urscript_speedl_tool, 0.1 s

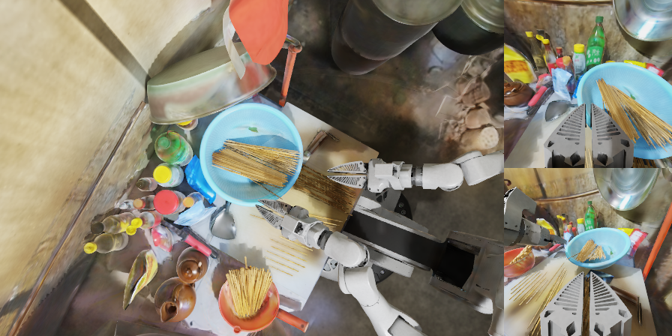R 262 1221 65, -88 46 5, 10 9 99, 12. L 33 1225 -33, -72 58 38, 43 -6 90, 11. Camera 1379, 0 100 7, 100 0 0

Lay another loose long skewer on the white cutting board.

speedl(in_tool([0.014, 0.030, -0.048, -0.03, 0.05, -0.03]), a=5) # right
rq_move(229) # right
speedl(in_tool([0.055, 0.069, 0.111, 0.13, -0.03, -0.04]), a=5) # left
rq_move(230) # left
